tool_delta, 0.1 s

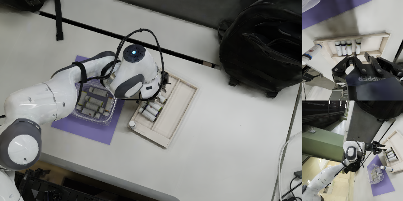R 31 1275 269, 25 95 -18, 59 0 81, 37. Camera 1334, -1 98 19, 100 1 0

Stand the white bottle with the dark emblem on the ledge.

R505495511500501499501
